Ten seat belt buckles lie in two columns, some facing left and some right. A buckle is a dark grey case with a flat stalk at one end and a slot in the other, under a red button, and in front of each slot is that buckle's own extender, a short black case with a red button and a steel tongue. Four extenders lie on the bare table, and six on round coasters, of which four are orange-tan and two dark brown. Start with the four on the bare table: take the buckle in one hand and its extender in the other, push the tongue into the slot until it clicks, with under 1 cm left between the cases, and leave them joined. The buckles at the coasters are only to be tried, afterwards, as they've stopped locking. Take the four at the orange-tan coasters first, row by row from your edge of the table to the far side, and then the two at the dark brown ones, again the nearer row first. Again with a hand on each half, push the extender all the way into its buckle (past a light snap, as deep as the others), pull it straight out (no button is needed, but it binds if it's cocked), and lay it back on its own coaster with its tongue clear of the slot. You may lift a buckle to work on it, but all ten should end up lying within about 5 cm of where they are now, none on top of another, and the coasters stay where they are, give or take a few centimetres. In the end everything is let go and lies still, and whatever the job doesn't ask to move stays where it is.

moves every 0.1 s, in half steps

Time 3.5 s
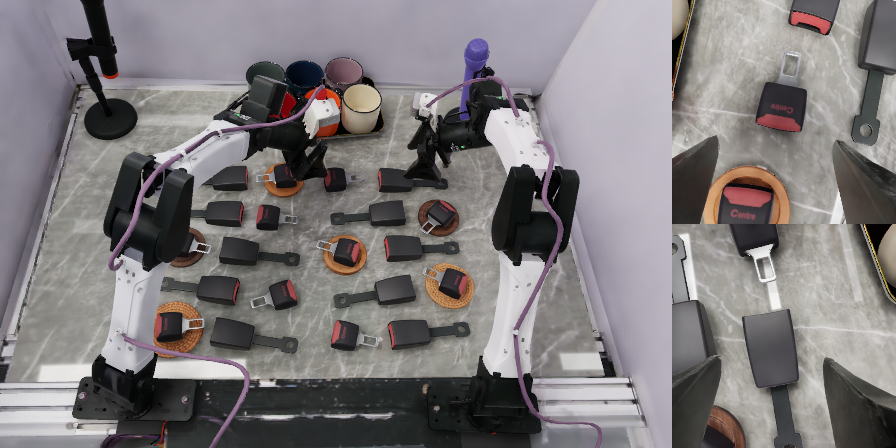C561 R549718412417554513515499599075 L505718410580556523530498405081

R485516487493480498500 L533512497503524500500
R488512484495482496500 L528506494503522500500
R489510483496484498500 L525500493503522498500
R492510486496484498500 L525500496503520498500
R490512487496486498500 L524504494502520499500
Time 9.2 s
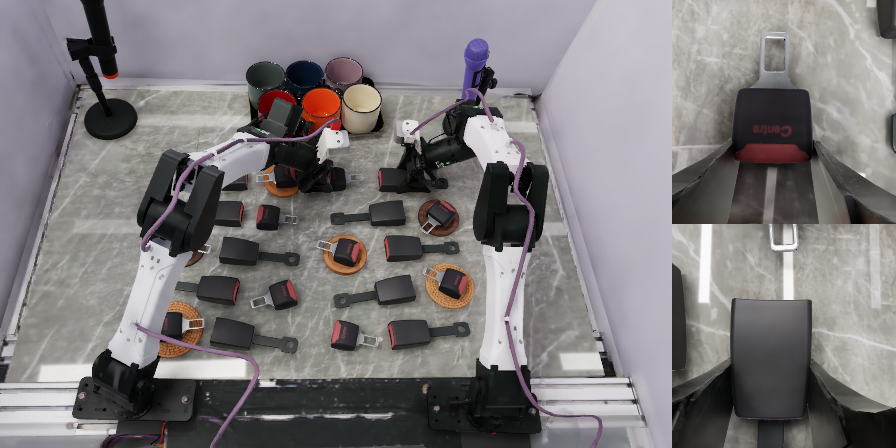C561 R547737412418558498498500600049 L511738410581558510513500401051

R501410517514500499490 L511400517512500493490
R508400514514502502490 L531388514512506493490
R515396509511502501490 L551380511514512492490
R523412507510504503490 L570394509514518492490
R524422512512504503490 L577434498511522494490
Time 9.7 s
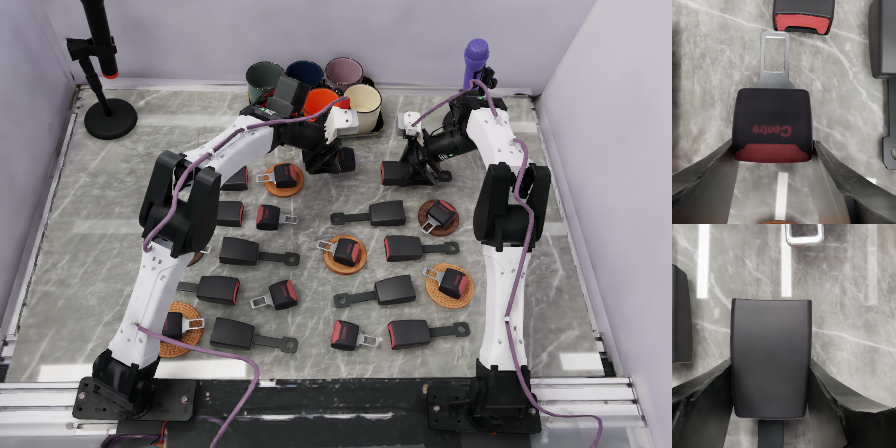C561 R548731413419559499498499600049 L516723415582555512510506401051

R525436509512504503490 L561484484503520498490
R519450505508504504490 L532530476492514503490
R511458501505502504490 L509538475490510503490
R505464496 L503520485494508499490
R504470495502500503490 L505504491499508496490
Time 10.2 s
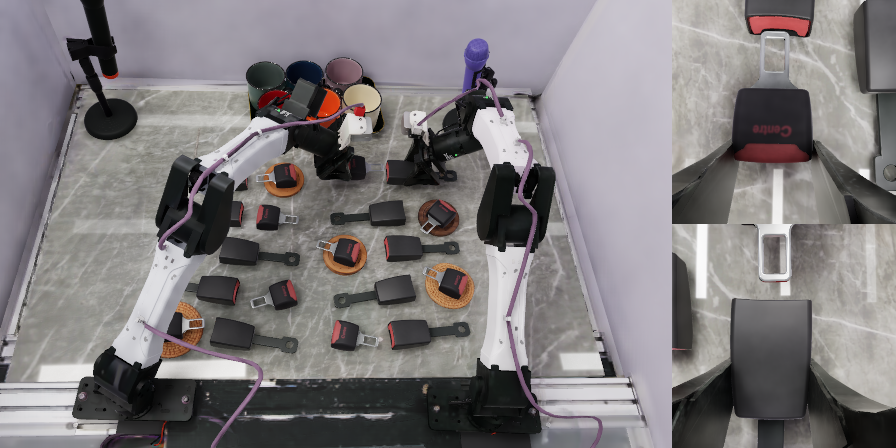C561 R550732413419559500499499600049 L521728412581559505506501400051

R504474495 L505500494501508494490
R503472498502502503490 L507506492499506496490
R503476498 L505512491498506497490
R503478498501502504490 L506518488496506498490
R503476500 L504518489496506498490
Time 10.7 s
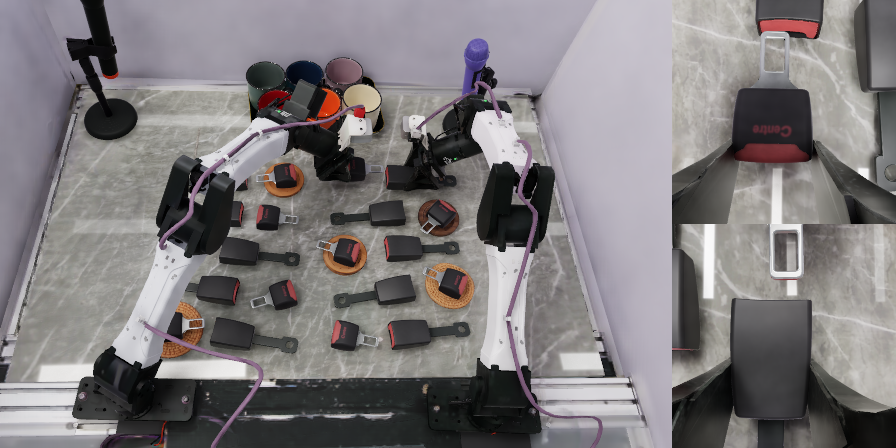C561 R550733411419559498499502600049 L521730411580559505505500400051

R504472505 L504512489498506497490
R504472505 L505506491499506496490
R504472505504502505490 L505500491499506496490
R504472505504502505490 L507498492501506494490
R504470505504502505490 L508496494501506494490
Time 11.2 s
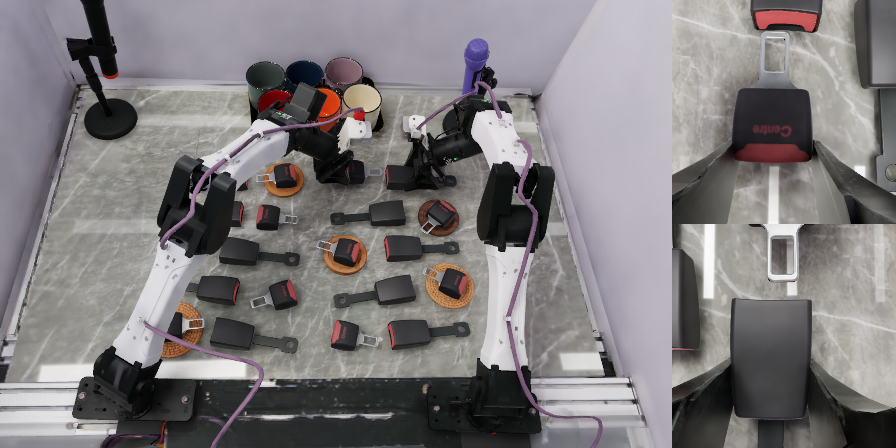C561 R550733411419559498499502600049 L520732411580560504505499400051

R502472506 L506496495501506494490
R501472504 L508492497502506496490
R499472506505500504490 L506494498502504496490
R495474506505500504490 L504494499
R495476506505500504490 L503496500
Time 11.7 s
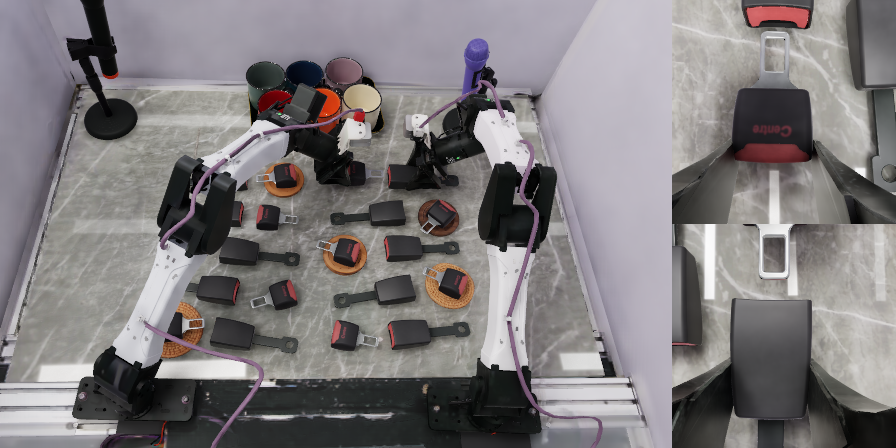C561 R551732411419559498500502600049 L521731410581558502503499400051

R494480505
R497484502
R497488502
R498494501
hold
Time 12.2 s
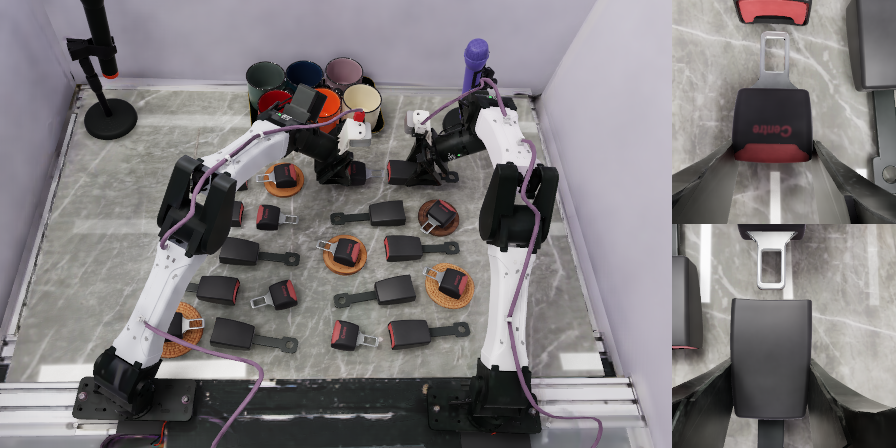C561 R551730412418558500500500600049 L521731410582558502503499400051

hold
R499504498
L501496502
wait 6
R493506498 L501496502
R485508497500496500490
R478506494
R476504496500494500490
R472504494500494500490 L500496503
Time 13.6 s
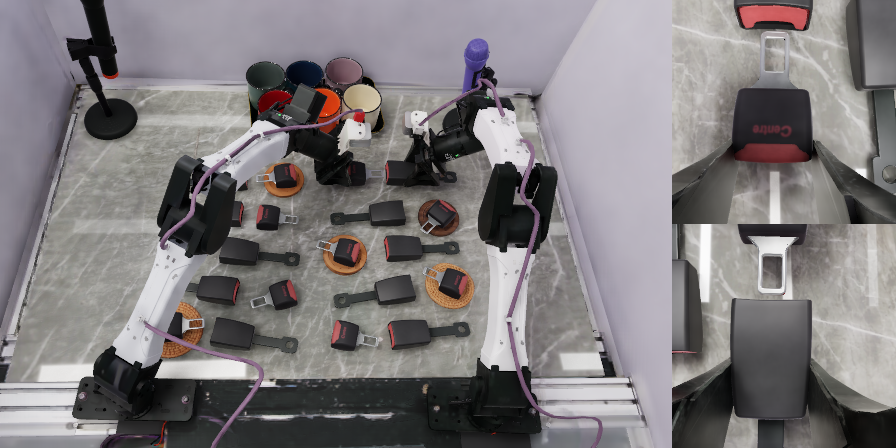C561 R549730411418558499498500600049 L521731410581558502503499400051

R474504492499494498490
R477504493
R478504494499494498490
R484504495
R489504496
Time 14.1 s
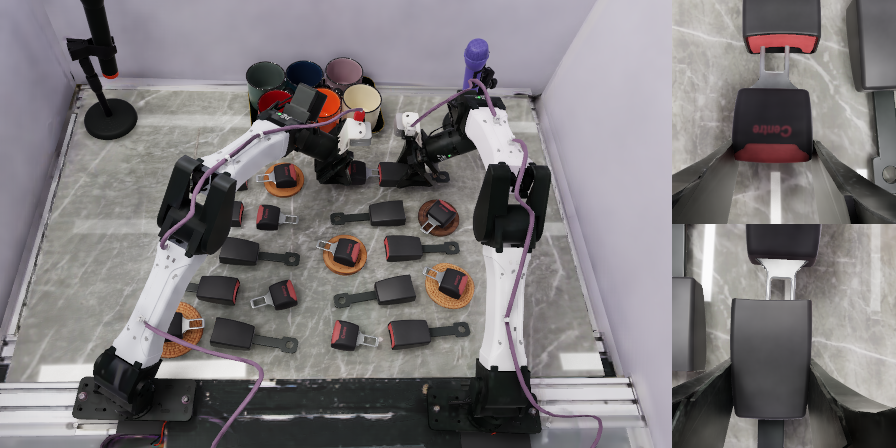C561 R545730410418558496495499600049 L521731410582558502503499400051

R495504496
R498504497
R498504497
R498504497
R498504497
R499504498
R499504498
hold
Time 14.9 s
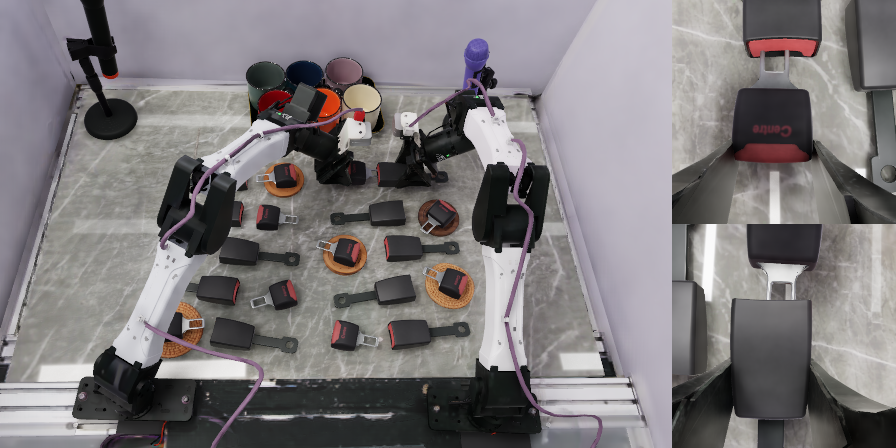C561 R545730410418558496495500600049 L521731410581558502503499400051

R500504500
R502506499
R502506499
R503508500
R503508500
R493506501498502501490 L503498500
R486504501498504501490 L504498499502502499490
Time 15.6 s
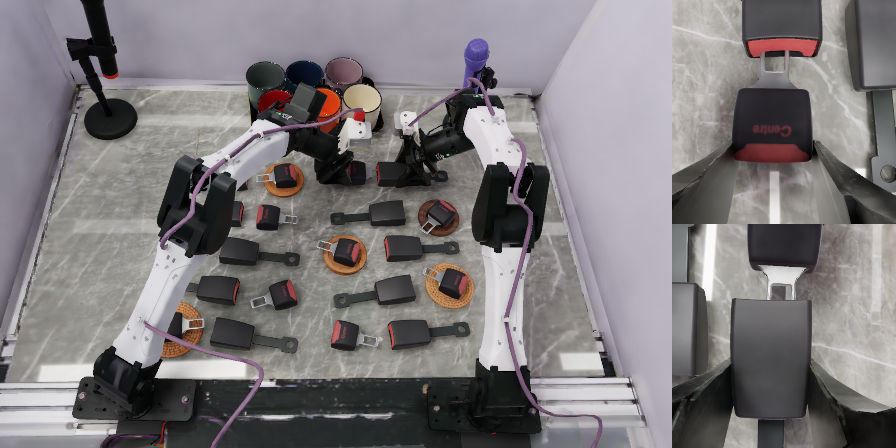C561 R544729410419558496495500600049 L521731410581558502503499400051

R480504500 L507496499
R480504500500504503490 L509496498
R480496503501506504490 L510496497502504496490
R477490503501506504490 L515490496504504495490
R472484504504506505490 L518484497504506492490
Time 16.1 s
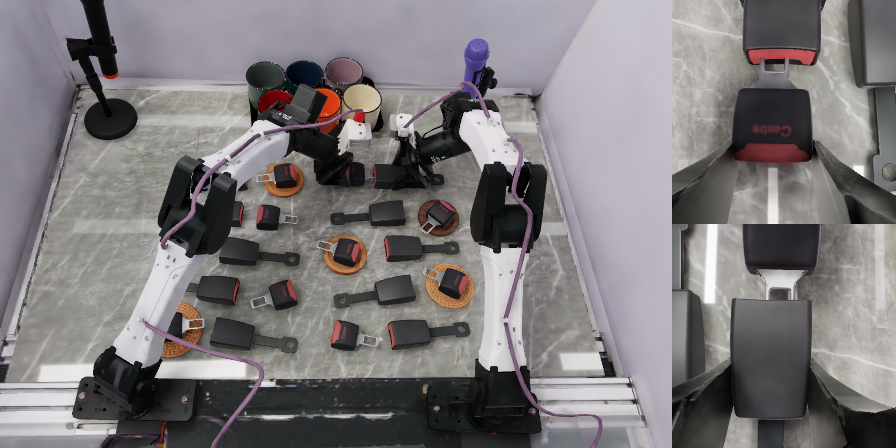C561 R543732410419558497498502600049 L521732410580559502504498400051

R470482503504504505490 L518482497504506492490
R472482504504502505490 L519482495504506492490
R474482502505500506490 L519482495504506492490
R477486500504500505490 L519482495505508491490
R477484500504498505490 L521480494504508489490
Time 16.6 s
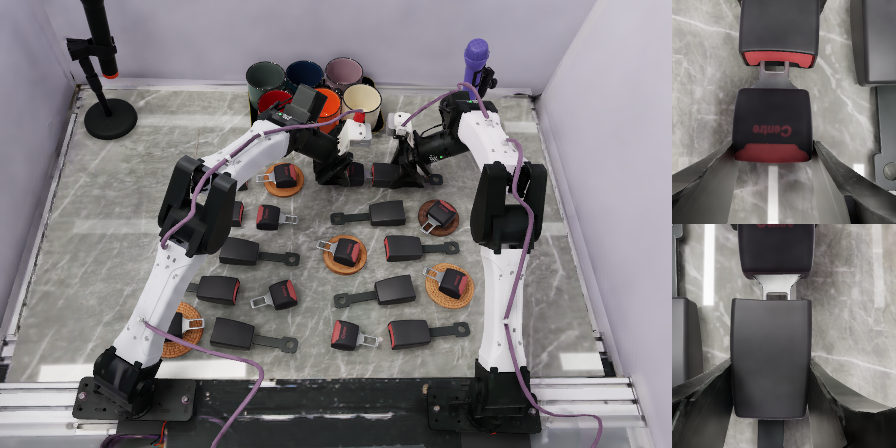C561 R542731411419558499500502600049 L520732410580560502504499400051

R477484500504498505490 L521482494504508489490
R480484500504498505490 L519482495503506490490
R480488497504498505490 L518482497504506492490
R482488496502498506490 L516484495504506492490
R482490496502496506490 L516486495502506493490
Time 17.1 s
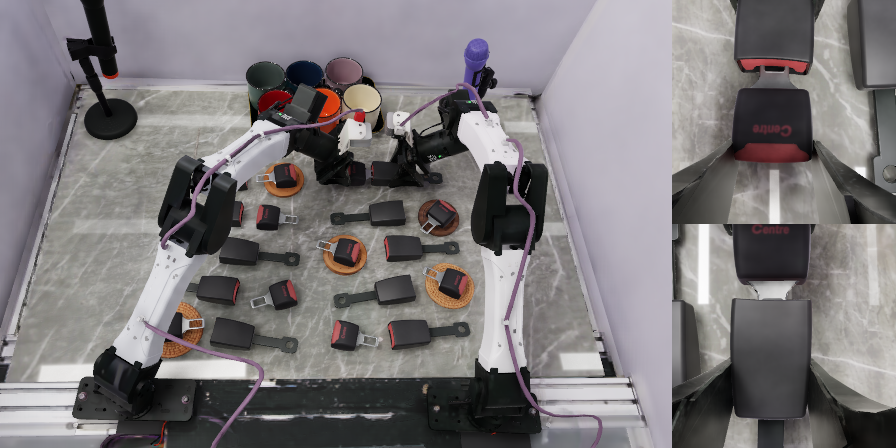C561 R542731411419559500500500600049 L521731410581559502503499400051

R485490497501496507490 L512488496504504495490
R485492497501496507490 L512488496504504495490
R485492497501496507490 L512488496504504495490
R485492497499498506490 L512488496502504496490
R485492497499498506490 L512488496502504496490
R485492497501496507490 L512488496502504496490
R485492497501496507490 L512488496502504496490
R485492497501496507490 L512488496502504496490
R485492497501496507490 L512488496502504496490
R485492497501496507490 L512488496502504496490
R484490495499496508490 L514486495502504493490
R482490496500494510490 L515482493504506492490
R478488494500494513490 L520480490505508491490
R472486494500492513490 L524476489504508489490
R472486494498492514490 L524476489504508489490
R472486494498494514490 L524476489504508489490
R472488494498494514490 L524478489505508491490
R477494493499494511490 L520484490504506495490
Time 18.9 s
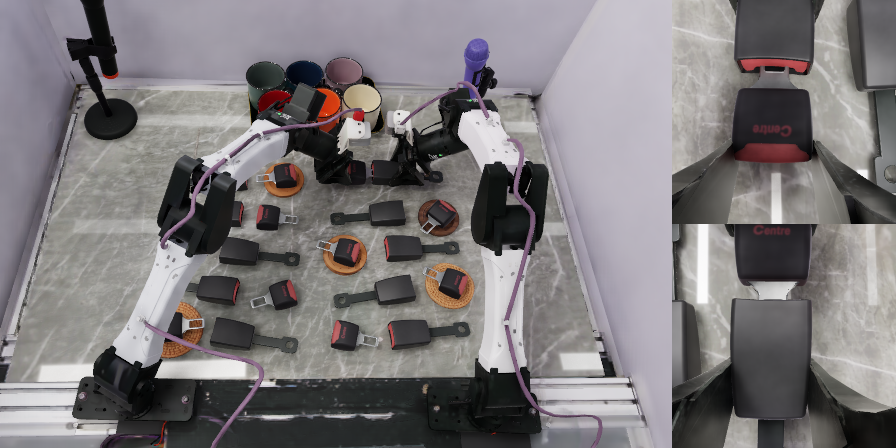C561 R542730411419559500500499600049 L521731410582557501502500400051

R482496493499496511490 L514486492504504495490
R486498495497496510490 L509490493502504496490
R490498497499496508490 L504492495502502499490
R490498497499496508490 L505494494
R490498497499496508490 L505494494
R490498497499498508490 L505494494
R490498497499498508490 L505494494
R490498497499498508490 L505494494
R490500497499496508490 L505494494
R490500497499496508490 L505492494
R490498497499498508490 L505492494
R490498497499498508490 L505492494
R490498497499498508490 L505492494
R490498497499496508490 L505494494
R490498497499496508490 L505492494
R490498497499498508490 L505492494
R490498497498498507490 L505494494
R484496495497496510490 L512488493502504496490
R477494493497494512490 L520484490504506495490
R464490490498492517490 L533474484505510491490
R452484487497490520490 L547466479509514485490
R445482484497488522490 L552460475509516483490
R439480484497488525490 L558456473511518481490
R439480484497488525490 L558456473509516483490
R441480482497488525490 L558456473509516483490
R442482484497488525490 L558456473509516483490
R441482482497488525490 L556458474509516483490
R452484487496490521490 L546464477508514484490
R460488488496492518490 L537470482506510488490
R467490490498492517490 L531476484505508491490
R471492492498494514490 L525480486504508492490
R475494491497494512490 L520482487502506493490
R479496493497494512490 L517486489504504495490
R484496495497496510490 L511488491502504496490
R489498496497496510490 L507492492500502497490
R490500497496498508490 L504494495
R490500497496498508490 L504494495
R489500496496496508490 L505494494
R490498497498496507490 L505494494
R490500497498496507490 L505494494
R490502497497498510490 L505494494
R489502496496498508490 L505496494
R489502496496498508490 L505496494
R489502496497496510490 L505496494
R489502496499496508490 L505496494
R489502496496496508490 L505496494
R489502496496498508490 L505496494
R489502496496498508490 L505496494
R489504496497498510490 L505496494
R499506498498498507490 L495500496500498503490
R507508499498500504490 L486504498499496506490
R507490499 L486486498498496504490
R506472498 L488468497498496504490
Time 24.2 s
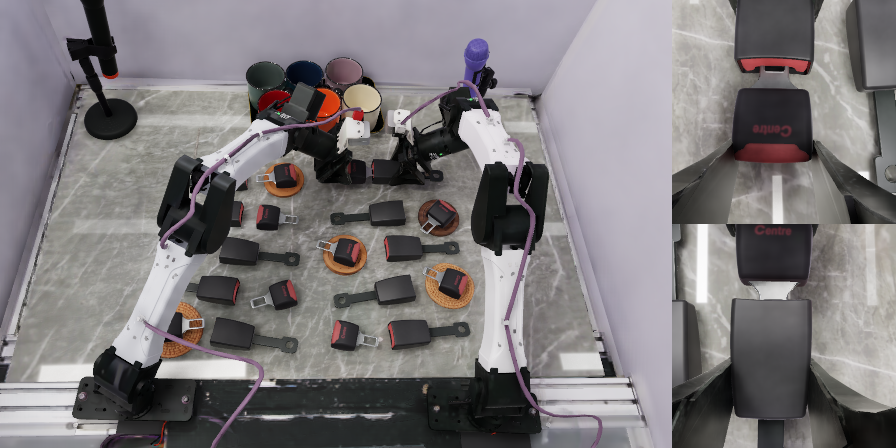C561 R542729411419559500500499600049 L521730411583556501501500400051

R503456488495500504490 L483454488495496504490
R500444480492500503490 L480440477494496505490
R492440453485500504490 L473438452485496504490
R485442431480500503490 L465440429478498504490
R487458437480502503490 L467456434478496504490
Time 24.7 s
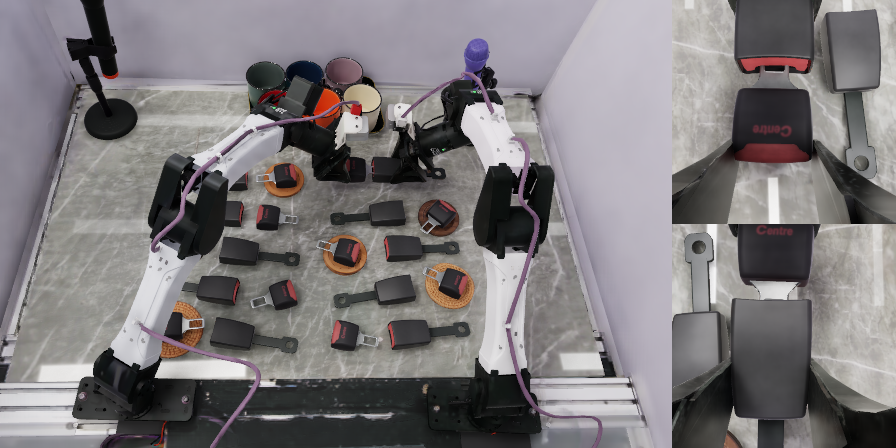C561 R540720406419559498499502600049 L520722406583555498500497400051

R485472425474502502490 L467470424474496505490
R484484421470504500490 L466482420468496504490
R487498427470504500490 L467494424469496506490
R486490423469504499490 L468486419469496506490
R484480421469506499490 L466478417471496505490
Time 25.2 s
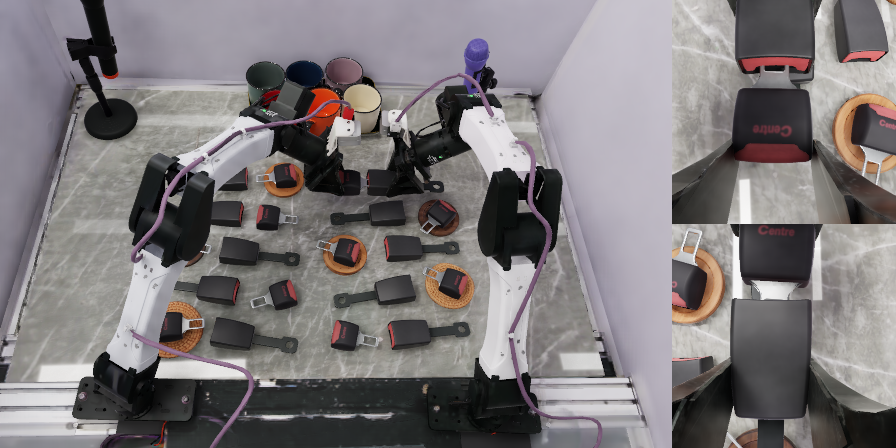C561 R537716394420559492500513599049 L516718394584553490498485401051

R489484430472504499490 L469482428474496505490
R488482423469506499490 L469480420471496505490
R488484419466506498490 L471482416468496504490
R489494427468504497490 L473492422469496506490
R486490423466504498490 L469488418469496506490
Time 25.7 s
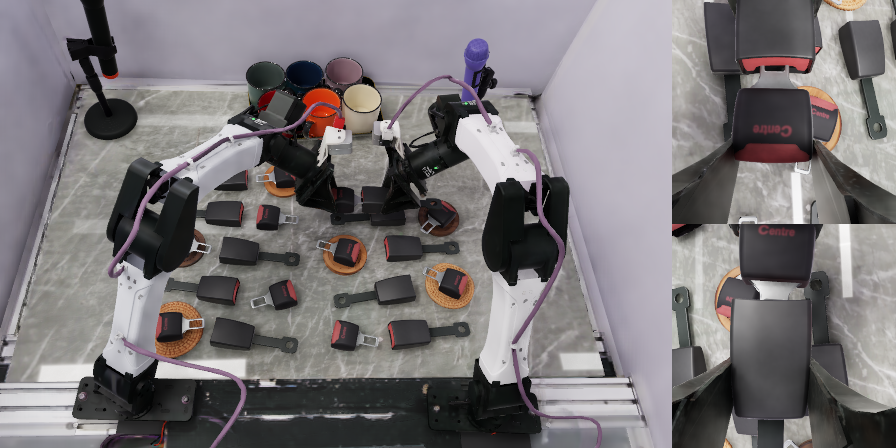C561 R533711382421559485501525597049 L512713381585550483497472404051

R486486420466506498490 L468486416469498506490
R488494426469506499490 L471492424471498505490
R486488423466506498490 L470486419471498505490
R484486421464506500490 L468484416470496503490
R487494431466506498490 L470492425472496506490
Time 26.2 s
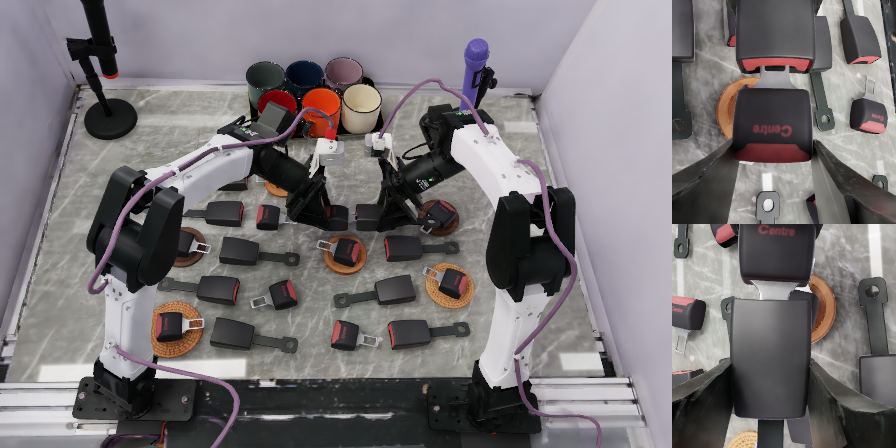C561 R529708368422559478502537593049 L509710368585547476496460408051

R485490425464506500490 L470488419471498505490
R486486423464508500490 L470486419470498503490
R487492434467508500490 L472492428470498503490
R484490427464508500490 L469488420468496504490
R481488426463510501490 L468486419468496504490
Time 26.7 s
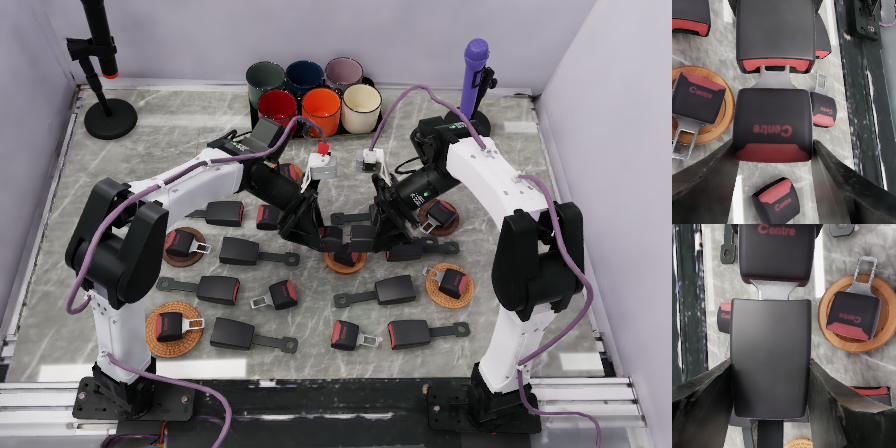C561 R526705355424558472504547588049 L506707355585542469494449414051

R484494437466508501490 L469492430471496505490
R481492433466508501490 L468490426471496505490
R481490433464510503490 L468488426470496503490
R483496442467508503490 L470494435472496504490
R482494438466508501490 L469492430472496504490
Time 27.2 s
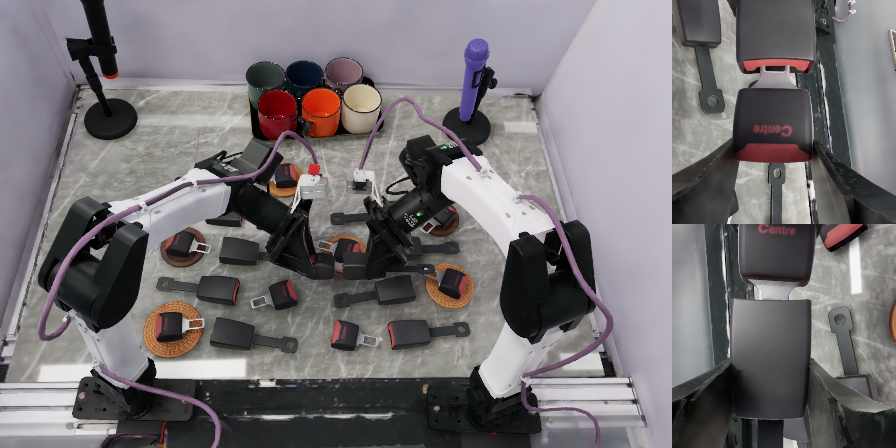C561 R523702341424555465505559581049 L502705341585537462492438422051

R481492439464510500490 L469490430471496502490
R482496443464510500490 L470496435471496502490
R486498455470510500490 L474496447475496504490
R486500485480510503490 L486496475484494502490
R484506502484508505490 L495500494490494503490
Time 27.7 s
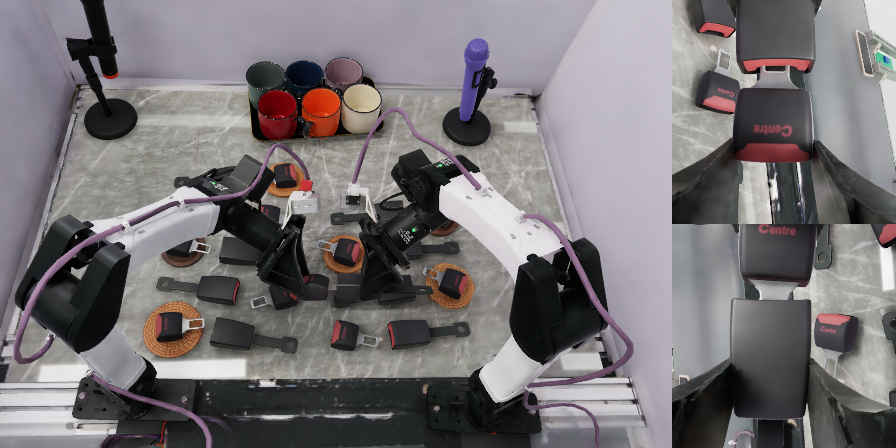C561 R520699331424551460508568573049 L499702331585531457490430429051

R477504513491506512490 L502494503498496497490
R469500519495502519490 L510486510503500490490
R457492520499500528490 L519474511511502481490
R446484524501496537490 L528464514516506475490
R441480525503496540490 L531458514518508471490
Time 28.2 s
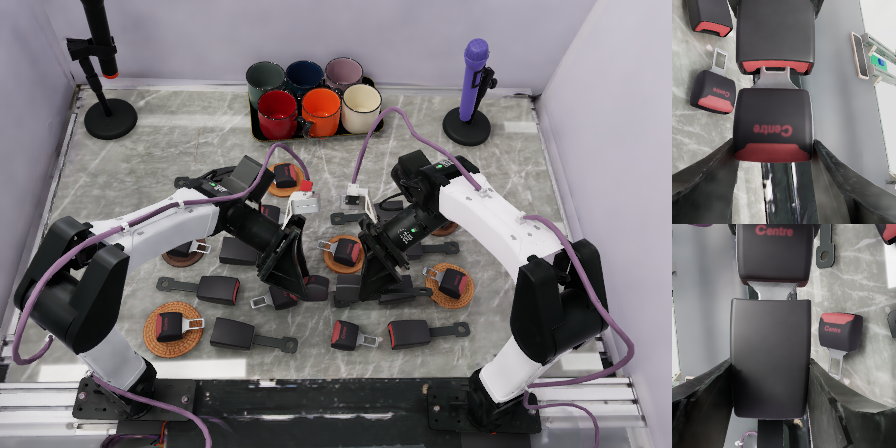C561 R520699331424551460509569572049 L499702330585531457490429430051

R435476527504494545490 L534452514523510467490
R435476527504494545490 L532452516523510467490
R437476526504496545490 L532452516523510467490
R436476529504496545490 L532452516523508467490
R445480530505498542490 L528458516519506473490
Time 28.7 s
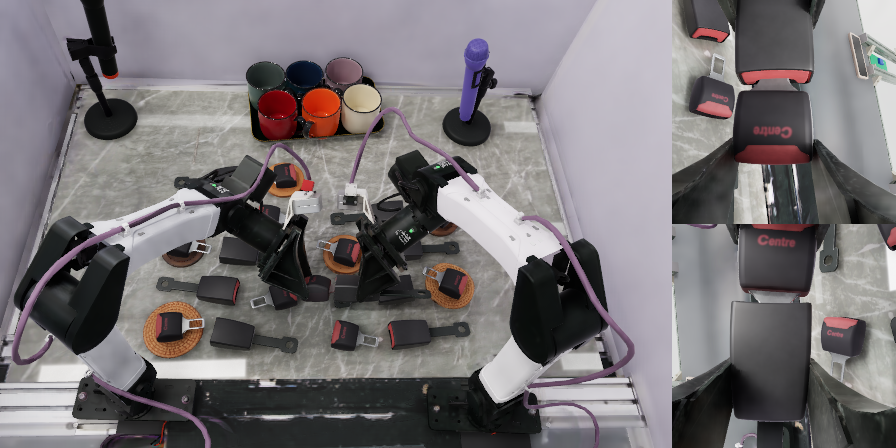C561 R519698330424550459508569572049 L500701330585529456488430430051

R455488527501498534490 L519470515515504481490
R464492525501500527490 L513480513512502486490
R471496525500500523490 L507486512508500491490
R471498525500500523490 L506486511507500492490
R477500523497502520490 L503492510504498495490
R482504522497502515490 L499496508503498498490
R486506521496504511490 L496502508500496500490
R490510520495504509490 L493506508498494504490
R496512518494504505490 L489510506495494506490
R498514517494506505490 L488514507496492508490
R498514517494504505490 L488514507496492508490
R498514517494504505490 L488512507496494508490
R496514518494504505490 L488512507496494508490
R496514518494504505490 L488512507496494508490
R496514518494504505490 L488512507496492508490
R496514518494504505490 L488512507496492508490
R496514518494504505490 L488512507496494508490
R496514518494504505490 L488512507496494508490
R496514518494504505490 L488512507496494508490
R496514518494504505490 L488512507496494508490
R496514518494504505490 L488512507496494508490
R496514518494504505490 L488512507496494508490
R496514518494504505490 L488512507496494508490
R503510520500502503490 L497508515501496504490
R507506522507500499490 L508504524506500501490
R515512552514498502490 L516510553514498502490
R522520581522498503490 L524514580522498503490
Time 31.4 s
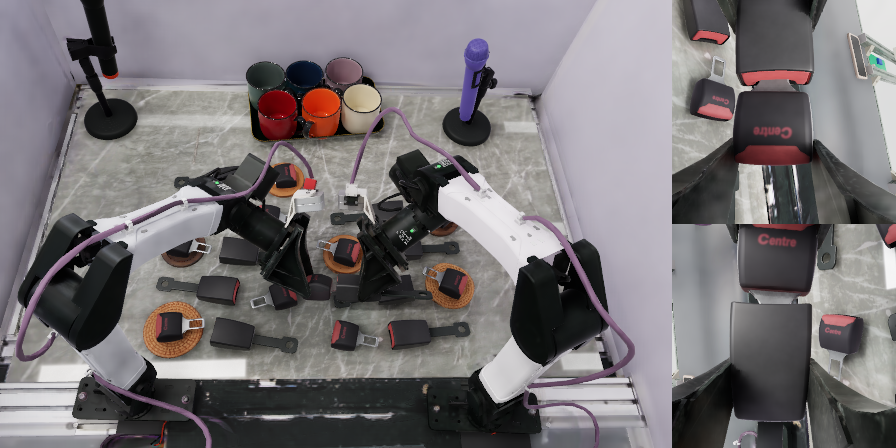C561 R520698331424552460508567574049 L502701332585529456487430429051

R519520584521500504490 L521516583524496502490
R518530592519498505490 L518524592528494504490
R516536599523496507490 L515530597531492507490
R515534597523496507490 L513528596529492508490
R518538605526496510490 L517530603532492508490
